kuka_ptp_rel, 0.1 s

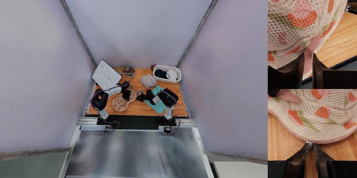R joints 35 109 30 51 -39 -16, 262 -7 22, 21 90 -37, 97 -24 -3, 10. L joints -33 99 62 -41 15 -14, 233 94 55, 3 -33 -94, -35 -89 30, 11. Camera -172 14 967, 51 2 -86, 2 -100 -1

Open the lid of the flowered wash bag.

R: PTP_REL {A1 0.59, A2 0.56, A3 -0.12, A4 1.35, A5 0.70, A6 0.54}
R: GRIP(0.0)
L: PTP_REL {A1 -0.09, A2 -0.44, A3 -0.61, A4 0.62, A5 -0.37, A6 -1.51}
L: GRIP(0.0)
